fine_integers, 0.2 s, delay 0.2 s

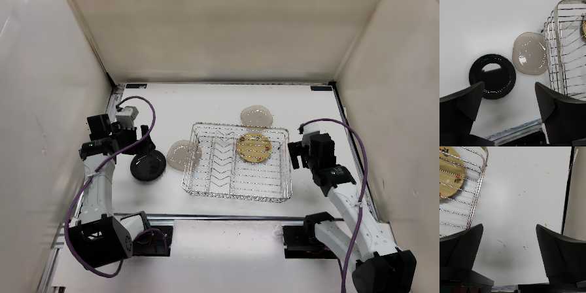R 265 -301 156, 80 -9 -60, 12 -95 30, 85. L 284 311 191, 68 -30 -67, -23 -95 19, 85. Camera -172 21 943, 51 1 -86, 0 -100 -1
26468,-30051,15573,25999,3652,12825,8500,28425,31140,19088,26422,-2102,11147,8500

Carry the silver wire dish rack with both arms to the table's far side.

24388,-27710,18165,26733,1125,13484,8500,27555,26275,19221,26997,-1259,12561,8500
